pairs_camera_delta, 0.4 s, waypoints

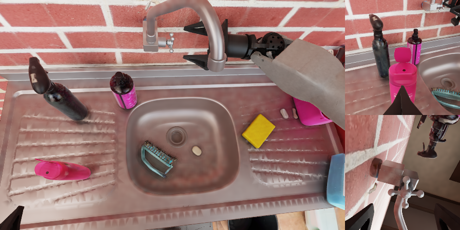R 40 -181 482, -99 -4 -9, -3 100 -6, 69. L -282 179 350, 22 -82 52, 97 26 1, 0. Camera 662, 10 -31 -94

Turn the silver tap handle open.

R: position x=+11 y=+1 z=+1 rotation rx=+0.3 ry=+0.7 rz=-0.5 grip=+1 | L: position x=+0 y=+0 z=+0
